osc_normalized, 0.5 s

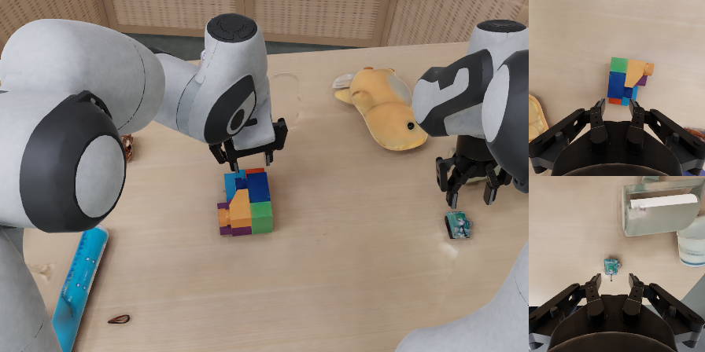R 390 -400 79, -34 -1 -94, -2 -100 2, 55. L 500 -23 106, -1 -6 -100, -11 99 -6, 48. Camera -152 37 1078, 53 -7 -84, -13 -99 0

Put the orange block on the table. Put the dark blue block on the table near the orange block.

[0.134, 0.296, 0.102, -0.002, 0.023, 0.012, -0.81, -0.061, 0.092, -0.022, -0.115, 0.123, 0.338, -0.12]
